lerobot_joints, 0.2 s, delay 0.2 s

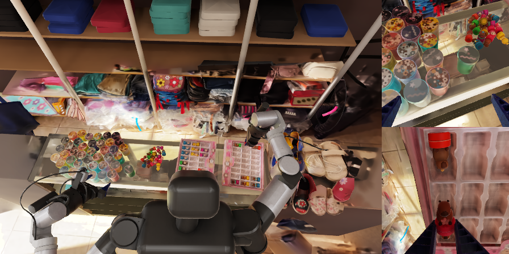R joints -79 -61 57 -56 -93 85 21, 497 -320 54, 7 7 -99, -99 16 -6, 22. L joints 65 50 68 -129 125 53 137, 238 418 168, 74 -31 -59, -38 -92 1, 103. Camera -134 -30 1221, 54 2 -84, 1 -100 -1
{"right_j1.pos": -79.0, "right_j2.pos": -61.3, "right_j3.pos": 57.4, "right_j4.pos": -55.7, "right_j5.pos": -92.8, "right_j6.pos": 85.1, "right_j7.pos": 21.3, "right_grip.pos": 21, "left_j1.pos": 65.1, "left_j2.pos": 50.1, "left_j3.pos": 68.2, "left_j4.pos": -129.1, "left_j5.pos": 125.3, "left_j6.pos": 53.4, "left_j7.pos": 137.0, "left_grip.pos": 100}

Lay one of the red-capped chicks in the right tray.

{"right_j1.pos": -77.3, "right_j2.pos": -60.7, "right_j3.pos": 57.8, "right_j4.pos": -55.9, "right_j5.pos": -92.3, "right_j6.pos": 83.0, "right_j7.pos": 21.3, "right_grip.pos": 11, "left_j1.pos": 65.1, "left_j2.pos": 50.1, "left_j3.pos": 68.2, "left_j4.pos": -129.1, "left_j5.pos": 125.3, "left_j6.pos": 53.4, "left_j7.pos": 137.0, "left_grip.pos": 100}
